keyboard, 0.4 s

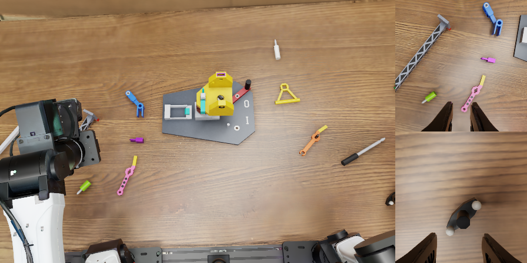R 475 838 106, 1 97 26, 100 0 -2, 39. L -266 663 203, -8 89 44, 98 0 18, 17. Camera 900, -3 94 33, 100 4 0

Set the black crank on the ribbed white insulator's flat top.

R> d1 f11 w3 L> x1
